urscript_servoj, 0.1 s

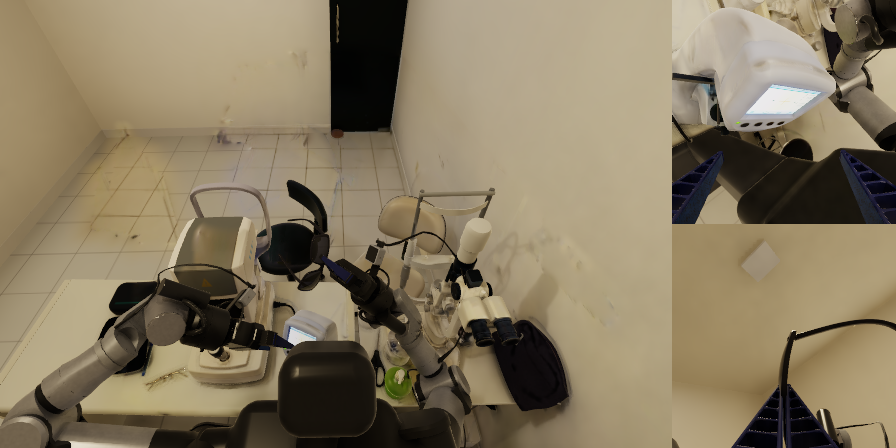R joints -41 -30 14 -116 0 -33 31, 333 -21 605, 4 54 84, 76 53 -37, 5. L joints 51 108 90 -130 152 62 59, 229 99 388, 9 -72 -69, -26 -68 68, 102. Camera -102 -40 1178, 68 -1 -73, -3 -100 -1
servoj([-0.7186, -0.5196, 0.2426, -2.0166, -0.0025, -0.5804, 0.5420]) # right
rq_move(243) # right
servoj([0.8850, 1.8863, 1.5794, -2.2714, 2.6443, 1.0886, 1.0220]) # left
rq_move(3) # left

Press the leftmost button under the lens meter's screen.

rq_move(255) # right
servoj([0.8872, 1.8585, 1.5553, -2.3392, 2.6450, 1.0676, 1.0748]) # left
rq_move(0) # left
